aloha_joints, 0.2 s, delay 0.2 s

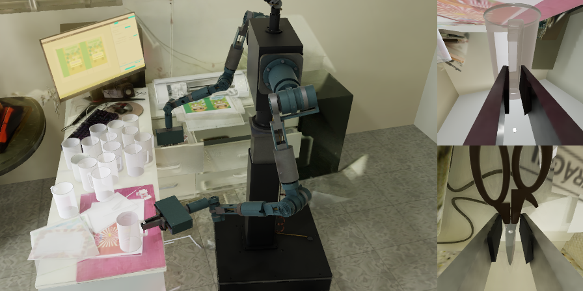R joints -74 85 105 -45 1 62 63, 508 -419 -222, 0 0 -100, -98 -18 0, 21. L joints -77 -68 130 -85 94 70 58, 556 477 91, 89 45 2, -45 89 0, 11. Torso joints 140. Base. Camera 360 1636 1222, -5 -82 -56, -100 6 0
[-1.347, -1.184, 2.272, -1.479, 1.639, 1.230, 1.018, 0.13, -1.294, 1.476, 1.833, -0.790, 0.024, 1.083, 1.098, 0.26, 0.140, 0.000, 0.000, 0.000]

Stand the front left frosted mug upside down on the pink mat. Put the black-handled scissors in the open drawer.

[-1.342, -1.172, 2.267, -1.474, 1.639, 1.227, 0.999, 0.00, -1.284, 1.475, 1.834, -0.760, 0.022, 1.063, 1.098, 0.00, 0.140, 0.000, 0.000, 0.000]
